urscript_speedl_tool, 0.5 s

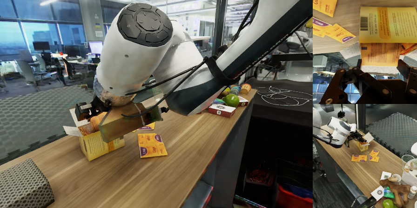R -170 206 428, -47 66 59, -79 0 -62, 73. Camera 313, -1 38 92, 100 3 0

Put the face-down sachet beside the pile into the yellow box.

speedl(in_tool([0.011, 0.000, 0.007, 0.00, 0.00, 0.00]), a=5)
rq_move(154)
